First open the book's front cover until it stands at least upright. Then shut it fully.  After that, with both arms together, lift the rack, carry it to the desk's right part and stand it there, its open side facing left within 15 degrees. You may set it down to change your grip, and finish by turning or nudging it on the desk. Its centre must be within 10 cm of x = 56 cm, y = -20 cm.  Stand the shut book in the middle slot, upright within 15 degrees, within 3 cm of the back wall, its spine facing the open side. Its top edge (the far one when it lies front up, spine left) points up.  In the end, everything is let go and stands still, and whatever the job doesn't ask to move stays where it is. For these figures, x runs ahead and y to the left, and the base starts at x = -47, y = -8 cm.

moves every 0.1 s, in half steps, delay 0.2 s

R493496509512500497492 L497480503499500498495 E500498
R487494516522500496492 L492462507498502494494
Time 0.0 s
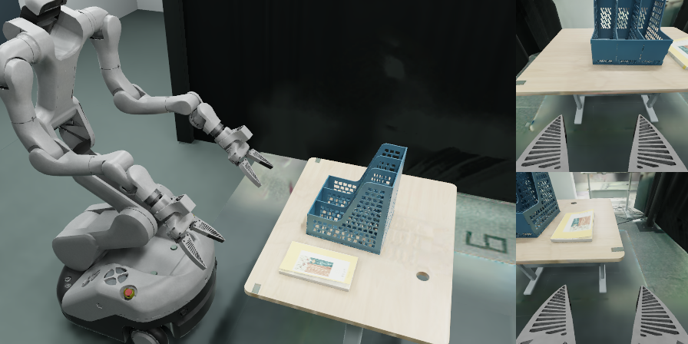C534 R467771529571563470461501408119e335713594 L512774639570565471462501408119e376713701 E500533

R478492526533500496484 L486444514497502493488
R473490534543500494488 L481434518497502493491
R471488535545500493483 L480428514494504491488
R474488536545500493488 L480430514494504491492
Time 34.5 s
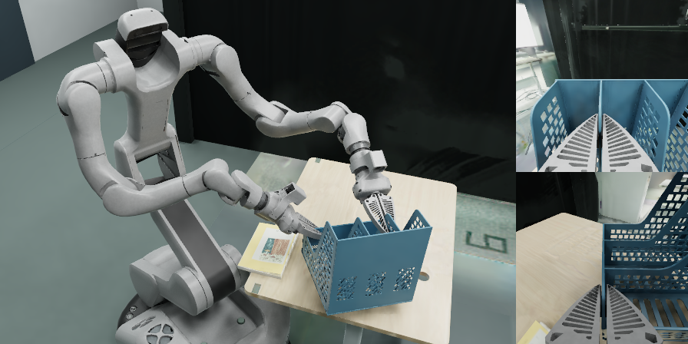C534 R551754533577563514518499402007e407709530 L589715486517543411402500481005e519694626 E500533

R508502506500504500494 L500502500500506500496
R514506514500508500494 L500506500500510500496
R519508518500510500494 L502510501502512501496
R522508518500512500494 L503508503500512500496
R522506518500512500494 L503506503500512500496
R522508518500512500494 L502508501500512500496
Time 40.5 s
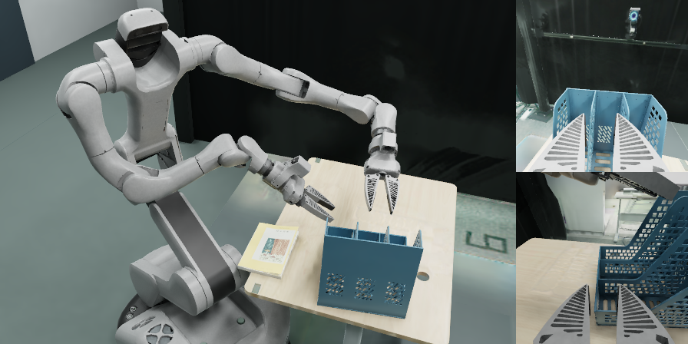C534 R555740544583553484481500402049e408709542 L583714513482532407402489515050e530666645 E500533

R441494462498496493500 L420560574501488527500e437510583
R435486438499496492500 L415536583492480532505
R428494409499498494500e408504448 L393560598492478540505
R433504408500500497500e417496452 L392560603491478542500
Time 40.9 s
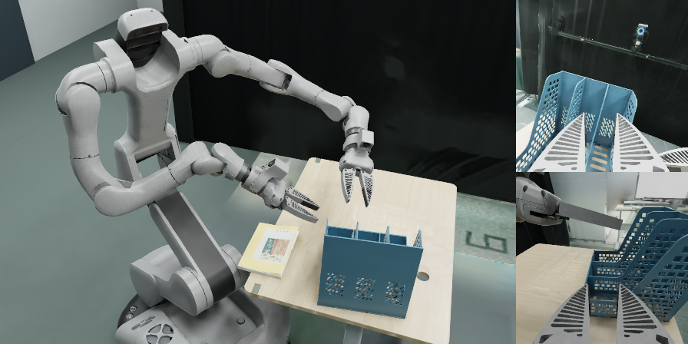C534 R544736535587547486484500401049e393713533 L572719526487525404404474506051e518667662 E500533

R437512406 L399548600490478541500
R452512429500500500500 L406540598489476538500
R466510454 L410534597488476537500
R481510482 L412530596488476537500e367500548
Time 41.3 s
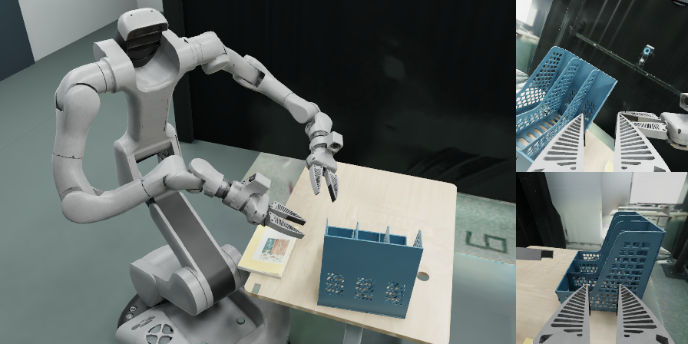C534 R532734514588544485484500401049e378712523 L549729548497514401416446494054e492671681 E500533

R491508495 L412526596488474537500e366494537
R495504503 L413530592488474537505
R496504505 L415534588488476537505
R497504503 L422540578486474535500
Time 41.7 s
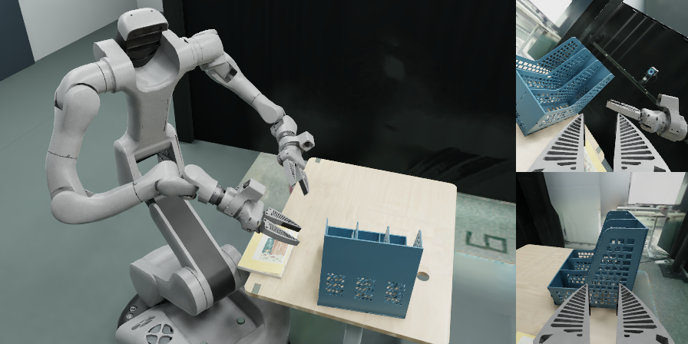C534 R530735512588544485484500401049e374711520 L533735564509508401431428488055e470671689 E500533

R497504503 L426552571488472537500
R497504503 L434562557488474537500
L440570544489474535500
L453576526489476532500e447538467
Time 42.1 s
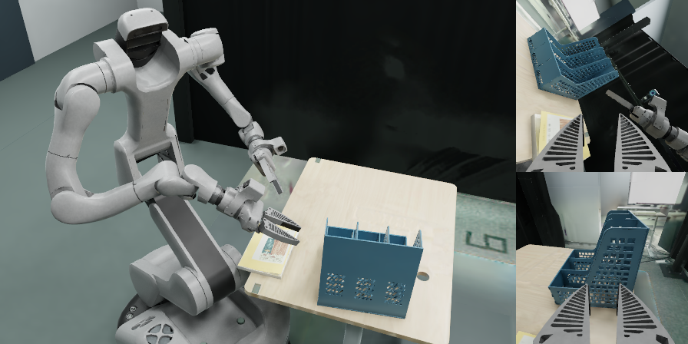C534 R530735512588545486484501401049e374711520 L516745578524503403455412486057e452670689 E500533

L463578511489478529500
L465582495488480527500
L471580489490480525500
L475580487490480525500
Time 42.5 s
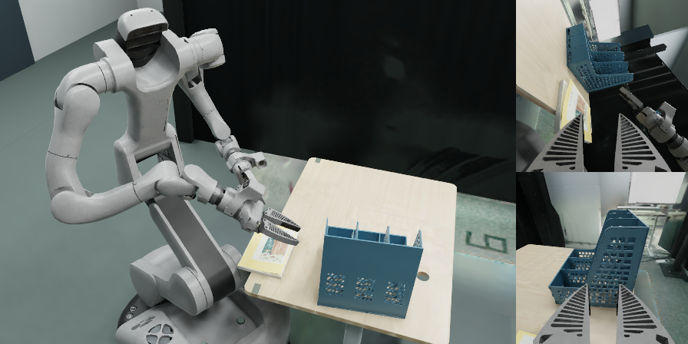C534 R530735512588545486484501401049e374711520 L504761583538503408478403488057e442677683 E500533

L475582487490482525500
L483562489492486519500
L492540491494490513500
L498518496498494506500
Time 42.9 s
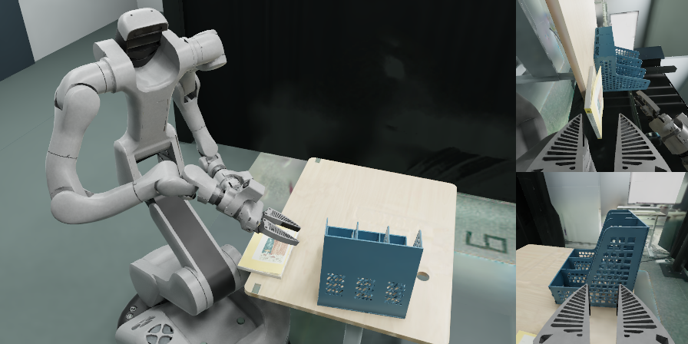C534 R530736512588545486484501401049e374711520 L497779580549505413498400493057e440688674 E500533

L501504498
L503500503
L505500504
L505500504
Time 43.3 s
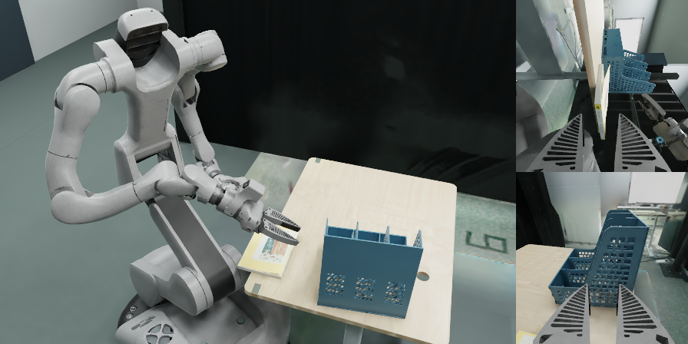C534 R530736512588545486484501401049e374711520 L496782579551505414501400495057e439691671 E500533

L505500504
L503500503
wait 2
L516502484
L528506469
L537502455
L536502450
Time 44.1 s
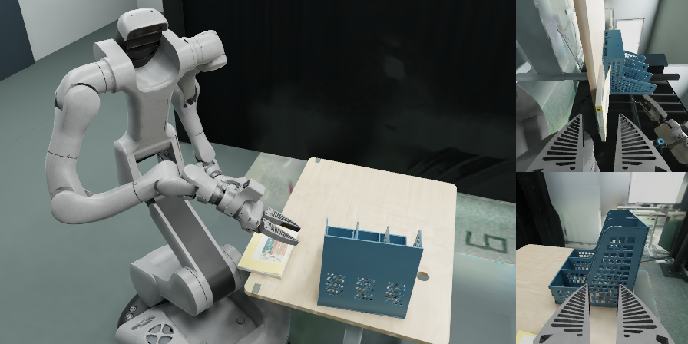C534 R530736512588545486484501401049e374711520 L498782578551506414501400494057e440691670 E500533

L531500450497500500495
L527500452496500502495
L519500461499502502495
L513498472
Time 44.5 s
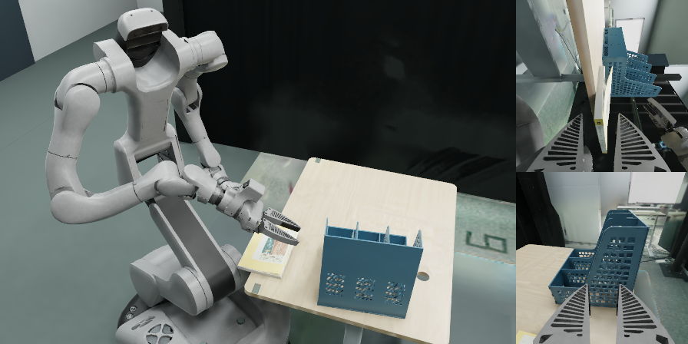C534 R530736512588545486484501401049e374711520 L505784568552505415501400494052e442695668 E500533

L504498485499500502460
L499498492499500502460
L497498495499502502471
L497502495499502502480
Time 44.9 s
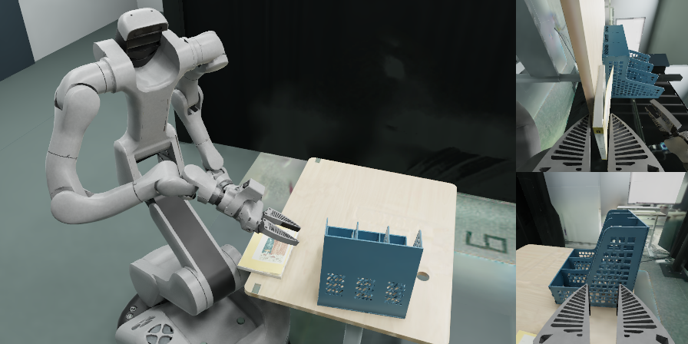C534 R530736512588545486484501401049e374711520 L507783565552505415501400494025e443696666 E500533

L497502495500502500480
L495500496500502500480
L497500497
L497500497
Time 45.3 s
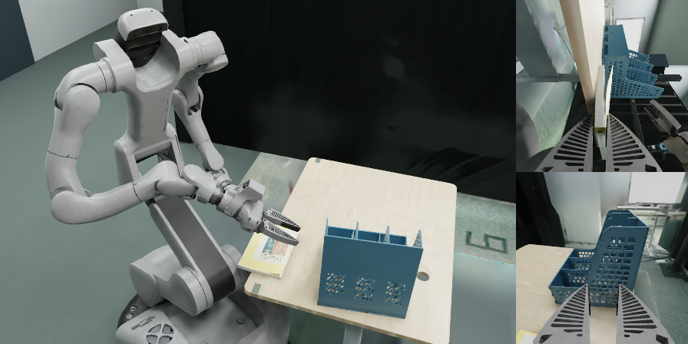C534 R530736512588545486484501401049e374711520 L507783565551505414501400495021e443696667 E500533

L497500497
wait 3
L503480500
L507460501
L518434510500500497490
L530418517502502494490
L542416527507510485490
L552420535512516476490
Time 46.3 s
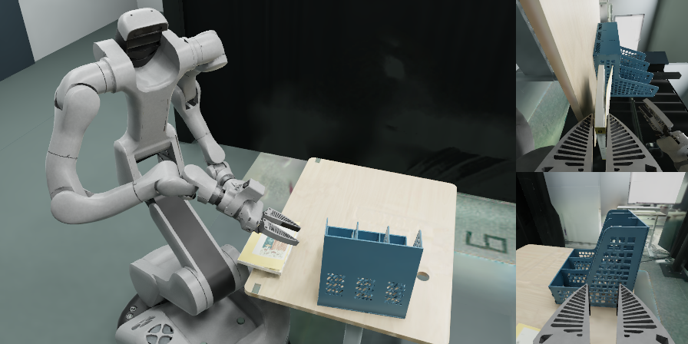C534 R530736512588545486484501401049e374711520 L509774564549505413500400494021e441691671 E500533

L556428536513518472490
L553434533513522472490
L551436532515522473490
L550434531513522472490e543458536
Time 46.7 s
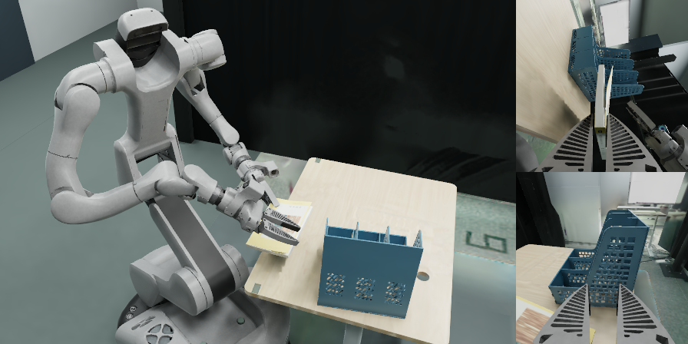C534 R530736512588545486484501401049e374711520 L521758572539506408480403485021e446680683 E500533

L547436531513522472490e544458531
L550434531513522472490
L549436525513522472490
L549438522513522472490
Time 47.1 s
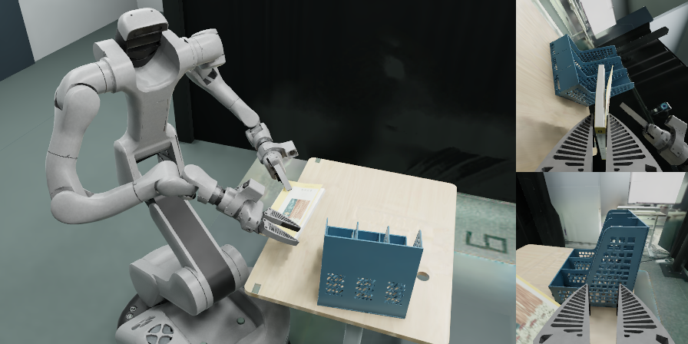C534 R530736512588545486484501401049e374711520 L531747578528510404461410480021e455672689 E500533

L548440517515524473490
L549442512515524473490
L549448507513524472490
L553452505513522472490e557476498
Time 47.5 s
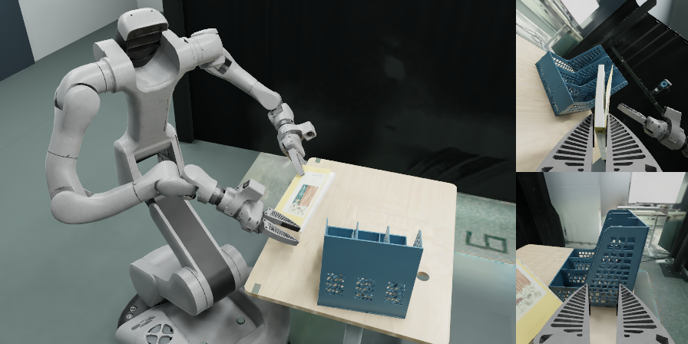C534 R530736512588545486484501401049e374711520 L543735582515516402440423478021e467663693 E500533

L555452499513522472490
L556452492512522473490
L557456485512522473490
L558458478513522472490
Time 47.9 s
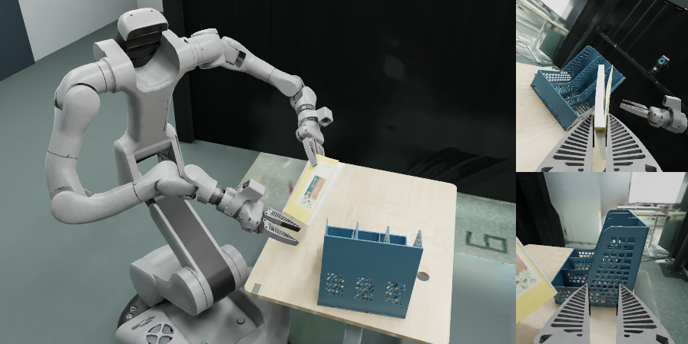C534 R530736512588545486484501401049e374711520 L553726583503525403423439481021e479657692 E500533

L560458472513522472490
L560460469511522471490
L560462462511524471490
L561462454511524471490
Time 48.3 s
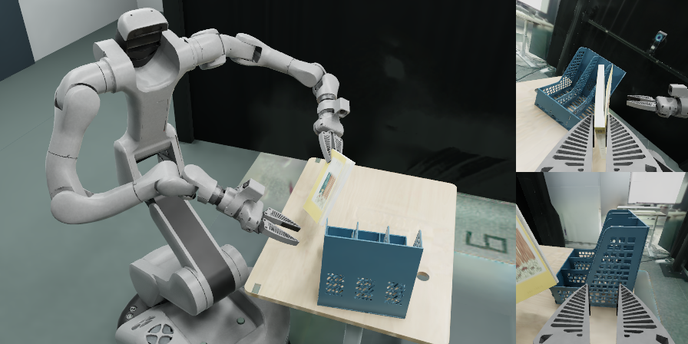C534 R530736512588545486484501401049e374711520 L565720580495536407411456488021e494652688 E500533

L563460449510522469490
L562462447510522469490
L561464449513524469490
L562464447513524469490
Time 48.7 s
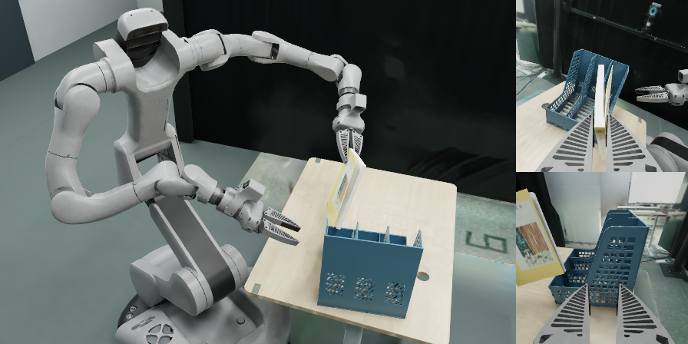C534 R530736512588545486484501401049e374711520 L579715571489549414402478500021e510645677 E500533

L562462447511524471490
L562462447511524471490
L549464457508518475490
L532464464504514483490
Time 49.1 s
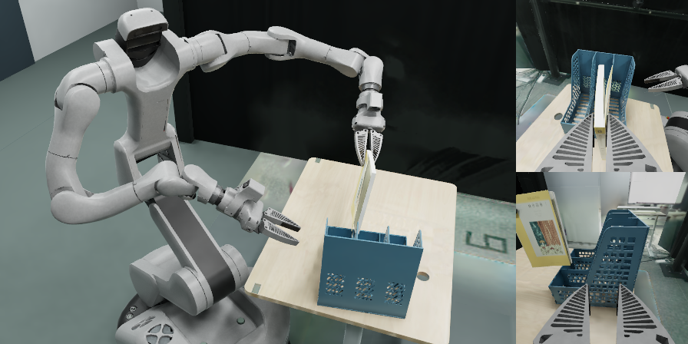C534 R530736512588545486484501401049e374711520 L589713563486560421401494513021e521638665 E500533

L515472479499508492490
L519452477494502492490
L509470486495502496490
L498490496
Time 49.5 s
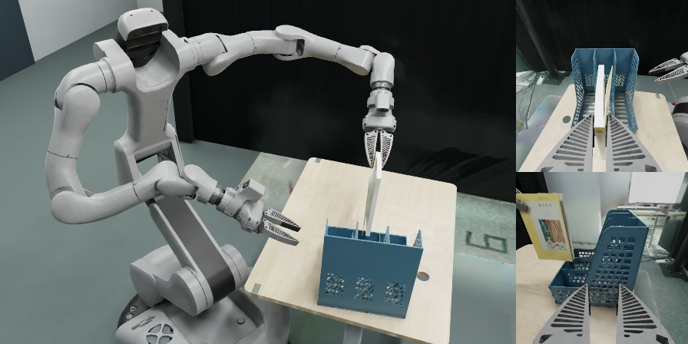C534 R530736512588545486484501401049e374711520 L595710558486564425402503520021e526635656 E500533

L501486496
L500488497
L498490499
L498496499
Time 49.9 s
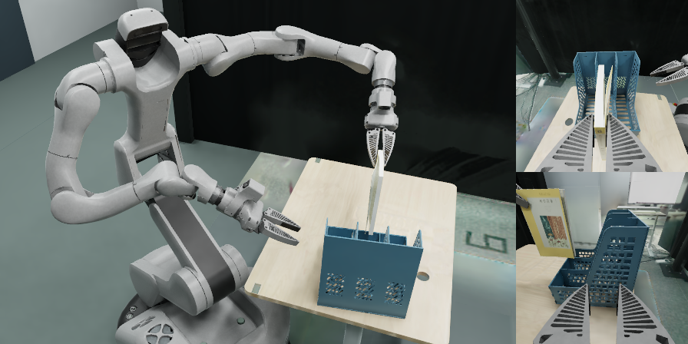C534 R530736512588545486484501401049e374711520 L595708558486564424402503520021e526635656 E500533

hold
L501496498
L498496499
L498496499
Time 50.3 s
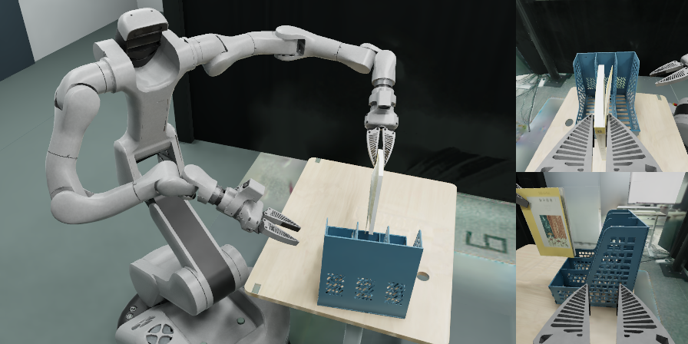C534 R530736512588545486484501401049e374711520 L595708558486564424402504521021e526635656 E500533

hold
L499504502
hold
hold
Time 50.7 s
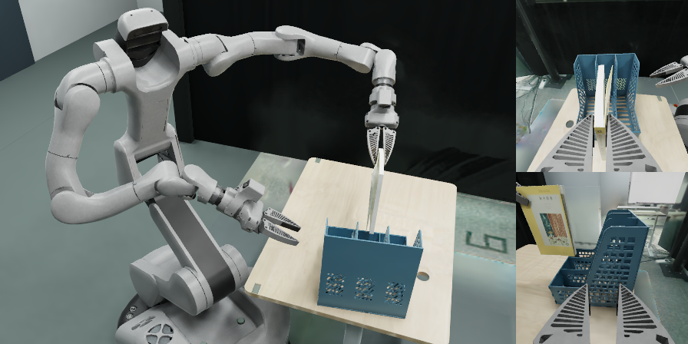C534 R530736512588545486484501401049e374711520 L595708557486563424402504521021e526635656 E500533

hold
L495500475
L490500453
L487492422
L486486400
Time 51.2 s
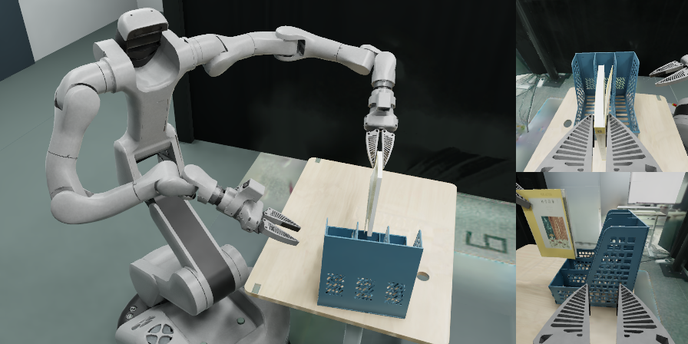C534 R530736512588545486484501401049e374711520 L594710555485564425402503521021e527635655 E500533

L488474389494500495490
L493464386492498494490
L493484398493498496490
L494508410494500498490e519576474
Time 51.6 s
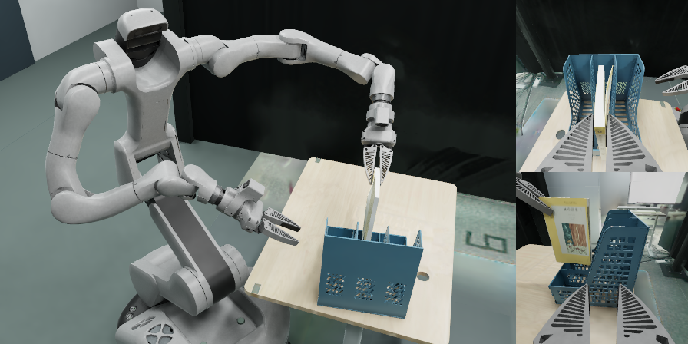C534 R530736512588545486484501401049e374711520 L589714538485565426402502521021e530638651 E500533

L493532421e517582467
L482548425495500503490
L487554434
L494552441
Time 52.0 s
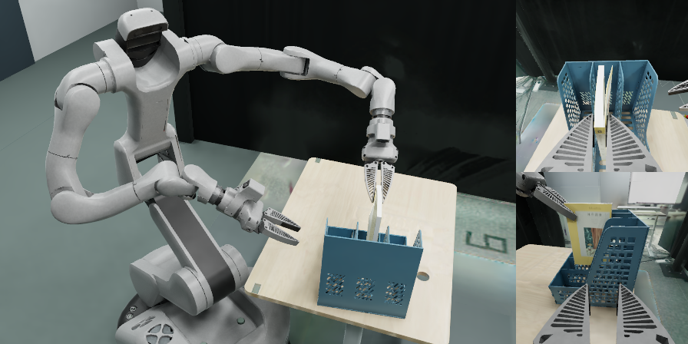C534 R530736512588545486484501401049e374711520 L586721520486564425402503521021e534651645 E500533

L499544455499500502490
L501536467
L505526475499500502490
L503526481
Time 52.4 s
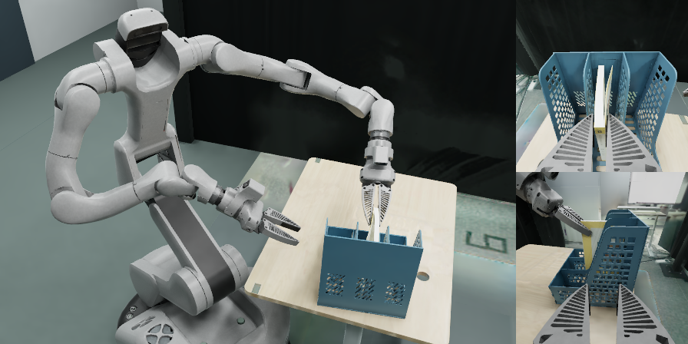C534 R530736512588545486484501401049e374711520 L586731513485564425402502521021e535658639 E500533

L502518488
L501512493
L501508496499500502523
L503502497499500502523
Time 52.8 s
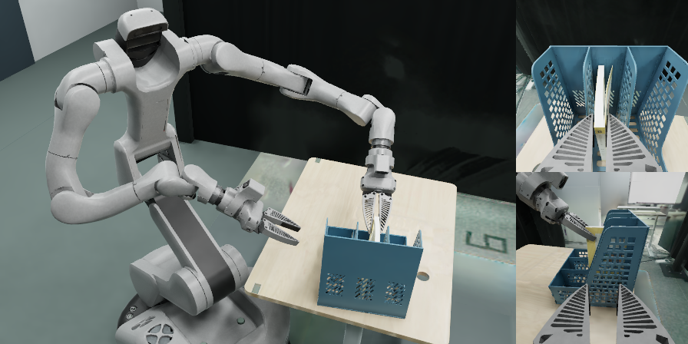C534 R530736512588545486484501401049e374711520 L586736510485564425402501521021e536661635 E500533

L501500498498500499519
hold
hold
hold
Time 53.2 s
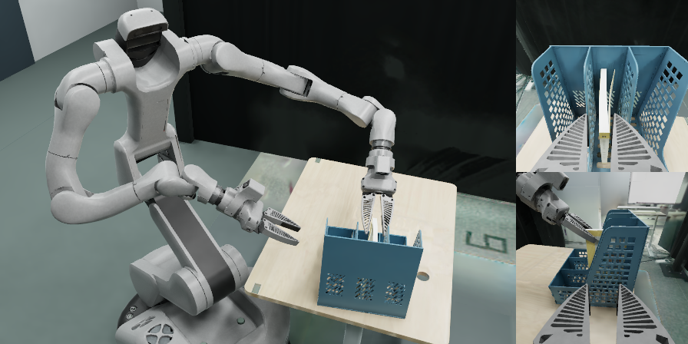C534 R530736512588545486484501401049e374711520 L586736509484563424402500521041e536661635 E500533

hold
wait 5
L503486515
L506472534
L507458555
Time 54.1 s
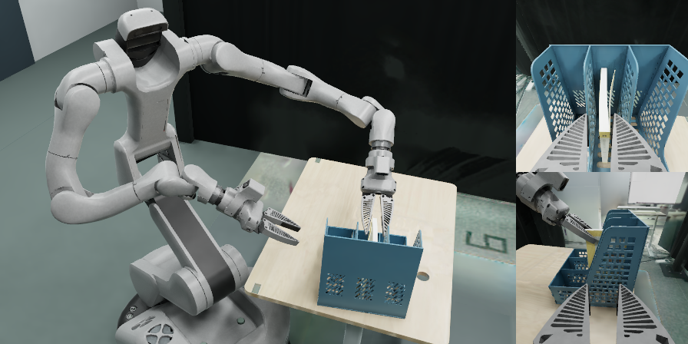C534 R530736512588545486484501401049e374711520 L587735510485563424402501520041e536660636 E500533

L506454568
L508454574
L508454574
L504468558
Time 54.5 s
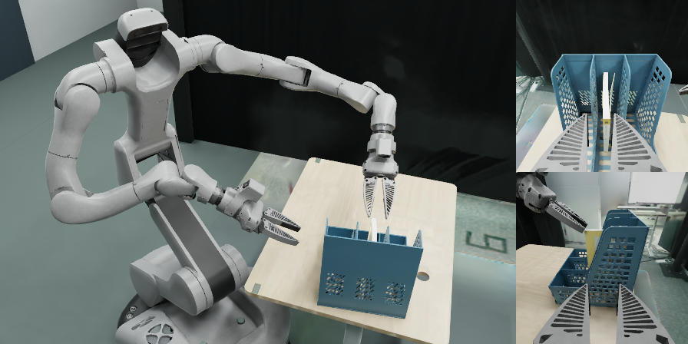C534 R530736512588545486484501401049e374711520 L589725520485562423402501520041e534655642 E500533

L501482540
L496494520
L496500507e497506503
L496500502e500510500
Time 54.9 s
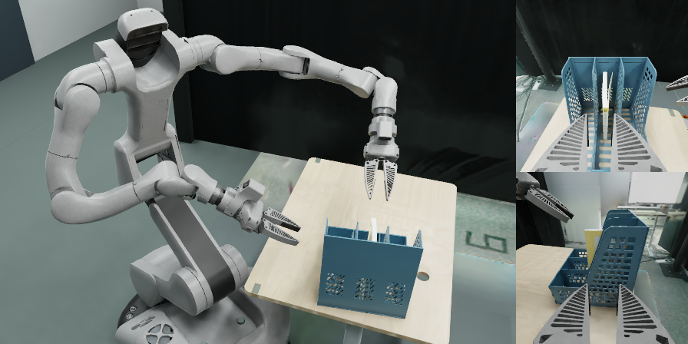C534 R530736512588545486484501401049e374711520 L590719530485563424402501520041e533648648 E500533

L495506503
L496506505
L497506503
L499504502
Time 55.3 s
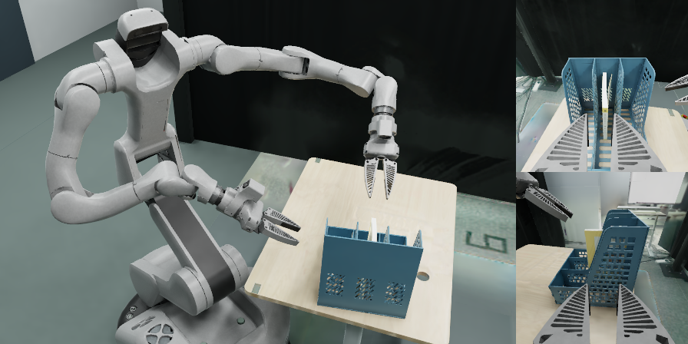C534 R530736512588545486484501401049e374711520 L590718530485563424402502520041e532649648 E500533

hold
hold
hold
hold
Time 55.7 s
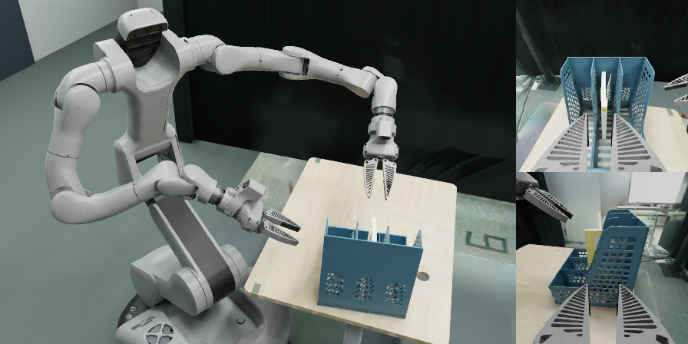C534 R530736512588545486484501401049e374711520 L590719530485563424402501521041e532649648 E500533

hold
hold
hold
hold
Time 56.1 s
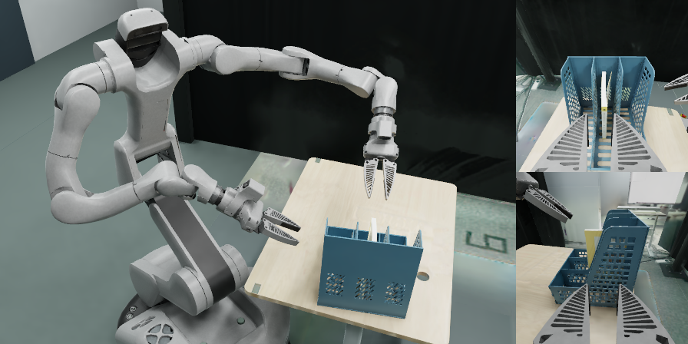C534 R530736512588545486484501401049e374711520 L590719530485563424402501521041e532649648 E500533

hold
hold
hold
hold
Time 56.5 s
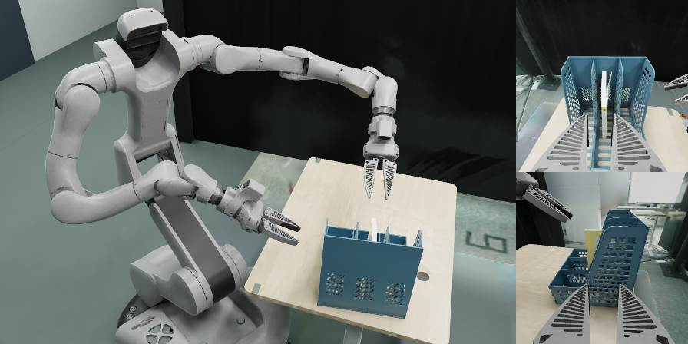C534 R530736512588545486484501401049e374711520 L590719530485563424402501521041e532649648 E500533

hold
hold
hold
hold
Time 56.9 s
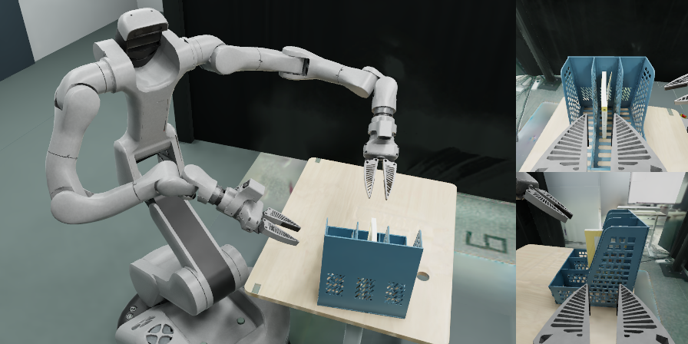C534 R530736512588545486484501401049e374711520 L590719530485563424402501521041e532649648 E500533

done
